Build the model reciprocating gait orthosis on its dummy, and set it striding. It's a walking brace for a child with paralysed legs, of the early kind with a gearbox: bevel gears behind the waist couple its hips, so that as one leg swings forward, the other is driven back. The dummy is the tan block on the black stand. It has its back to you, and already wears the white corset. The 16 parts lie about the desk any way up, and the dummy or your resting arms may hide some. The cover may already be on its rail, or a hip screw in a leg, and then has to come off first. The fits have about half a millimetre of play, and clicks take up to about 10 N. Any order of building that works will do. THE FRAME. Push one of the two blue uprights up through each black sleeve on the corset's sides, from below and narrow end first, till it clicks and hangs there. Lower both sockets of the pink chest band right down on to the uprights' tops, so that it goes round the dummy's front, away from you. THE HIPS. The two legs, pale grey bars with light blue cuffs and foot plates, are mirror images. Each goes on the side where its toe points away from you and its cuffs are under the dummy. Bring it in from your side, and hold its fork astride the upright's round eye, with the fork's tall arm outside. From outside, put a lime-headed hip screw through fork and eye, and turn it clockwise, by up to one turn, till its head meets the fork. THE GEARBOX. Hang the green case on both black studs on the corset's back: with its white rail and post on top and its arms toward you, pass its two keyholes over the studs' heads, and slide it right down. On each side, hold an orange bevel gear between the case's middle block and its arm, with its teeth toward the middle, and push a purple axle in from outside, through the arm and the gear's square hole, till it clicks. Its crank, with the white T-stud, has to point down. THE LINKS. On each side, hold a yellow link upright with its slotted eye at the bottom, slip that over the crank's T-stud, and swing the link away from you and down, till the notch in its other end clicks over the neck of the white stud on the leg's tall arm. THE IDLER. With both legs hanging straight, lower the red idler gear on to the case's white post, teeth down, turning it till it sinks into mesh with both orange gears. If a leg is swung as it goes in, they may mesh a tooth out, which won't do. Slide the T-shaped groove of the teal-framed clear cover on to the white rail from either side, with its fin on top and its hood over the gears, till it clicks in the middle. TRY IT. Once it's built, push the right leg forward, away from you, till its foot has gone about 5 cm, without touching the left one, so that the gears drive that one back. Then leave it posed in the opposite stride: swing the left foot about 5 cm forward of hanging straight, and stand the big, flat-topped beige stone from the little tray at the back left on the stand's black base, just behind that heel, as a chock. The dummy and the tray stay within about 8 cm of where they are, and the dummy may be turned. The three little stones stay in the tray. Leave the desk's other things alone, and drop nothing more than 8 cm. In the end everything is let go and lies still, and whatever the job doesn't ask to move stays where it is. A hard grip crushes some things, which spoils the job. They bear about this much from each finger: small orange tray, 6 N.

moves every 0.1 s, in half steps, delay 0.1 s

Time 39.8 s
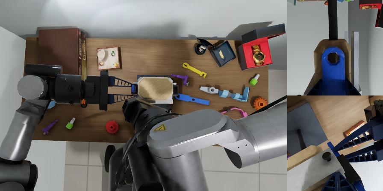C586 R492640254476591533413465534000e573575241 L488657262597526497503500600027e402634201

R501494498 L491498500
R502488497 L481496501
R502484497 L475496500
R501486498 L475498500
R500490500 L484500500
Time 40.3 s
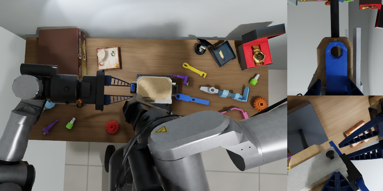C586 R493638253476591533413465535000e573574241 L484655262597526497503500600030e401633201

R501490498 L486500501
R501490498 L484498500
R500490500 L484498500
R500490500e502484497 L486500501
R500490500e502482497 L486500501
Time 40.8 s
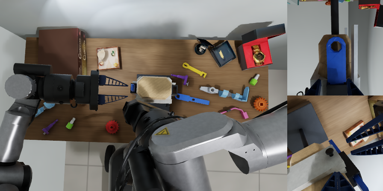C586 R493636253476591533413465534000e574572241 L481654262597526497503500600030e399632201

R502492501 L488498500
R501494498 L488498500
R501494498 L489500499
R500494500 L488502500
R500494500 L491502500
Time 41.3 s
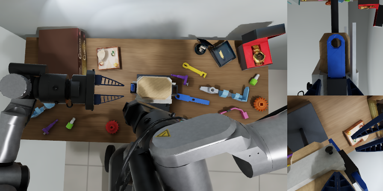C586 R493635253476591533413465535000e574570240 L478654262597526497503500600030e398631200

R500494500 L490500501
R500492500 L488500500
R500492500 L488500500
R500492500 L491500500
R500494500 L491500500
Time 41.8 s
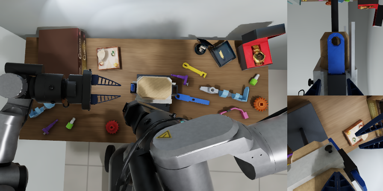C586 R494634252476591533413465535000e574570240 L476653262597526497503500600030e398631200

R500494500 L488500500
R500494500 L491500500
R500496500
hold
hold
